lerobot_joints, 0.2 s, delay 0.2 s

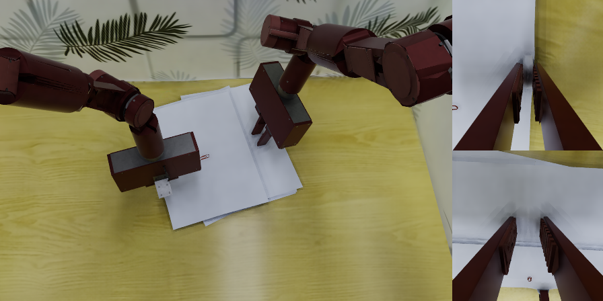R joints -146 -107 -86 76 -151 -52 -112, 547 -113 20, -9 27 -96, -94 -33 0, 22. L joints 157 -102 -106 -83 20 -32 -50, 427 101 29, 0 0 -100, -26 96 0, 8. Camera 62 -17 893, 46 -2 -89, -4 -100 0
{"right_j1.pos": -145.7, "right_j2.pos": -106.7, "right_j3.pos": -85.9, "right_j4.pos": 75.8, "right_j5.pos": -151.3, "right_j6.pos": -51.6, "right_j7.pos": -112.1, "right_grip.pos": 24, "left_j1.pos": 157.5, "left_j2.pos": -101.9, "left_j3.pos": -106.2, "left_j4.pos": -82.6, "left_j5.pos": 20.2, "left_j6.pos": -31.5, "left_j7.pos": -50.0, "left_grip.pos": 9}

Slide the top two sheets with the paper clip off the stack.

{"right_j1.pos": -145.7, "right_j2.pos": -106.7, "right_j3.pos": -85.9, "right_j4.pos": 75.8, "right_j5.pos": -151.3, "right_j6.pos": -51.6, "right_j7.pos": -112.1, "right_grip.pos": 24, "left_j1.pos": 156.3, "left_j2.pos": -99.3, "left_j3.pos": -105.6, "left_j4.pos": -86.1, "left_j5.pos": 21.4, "left_j6.pos": -29.8, "left_j7.pos": -48.5, "left_grip.pos": 0}
